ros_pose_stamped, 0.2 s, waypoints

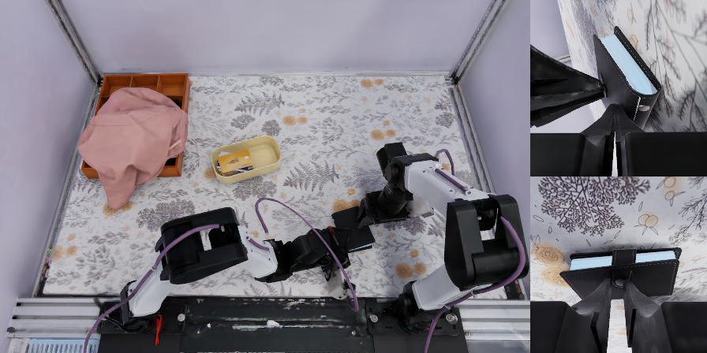R 229 -222 35, -2 8 -100, -99 -15 1, 13. L 198 -178 27, 31 -84 -44, -15 42 -90, 0. Camera -173 8 964, 50 2 -87, 1 -100 -2
right_pose: {position: {x: 0.2291, y: -0.2218, z: 0.0345}, orientation: {x: -0.757, y: 0.652, z: 0.033, w: 0.022}}
right_gripper: {position: 0.0126}
left_pose: {position: {x: 0.1980, y: -0.1783, z: 0.0275}, orientation: {x: -0.148, y: 0.836, z: -0.520, w: 0.094}}
left_gripper: {position: 0.0000}

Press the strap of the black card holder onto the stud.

right_pose: {position: {x: 0.2264, y: -0.2248, z: 0.0630}, orientation: {x: -0.755, y: 0.654, z: 0.040, w: 0.021}}
right_gripper: {position: 0.0181}
left_pose: {position: {x: 0.1979, y: -0.1653, z: 0.0652}, orientation: {x: -0.147, y: 0.836, z: -0.520, w: 0.094}}
